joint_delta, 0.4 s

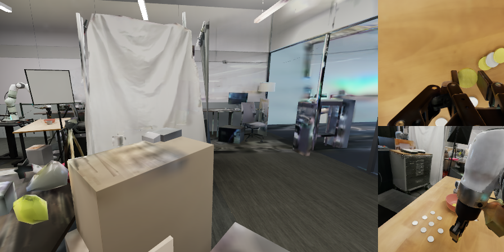R joints 25 20 -6 -132 3 154 13, 503 176 90, 2 1 -100, -7 100 1, 27. Camera 2899 -3476 615, 7 98 -20, 100 -7 0

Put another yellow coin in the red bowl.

R508498492506495482540473
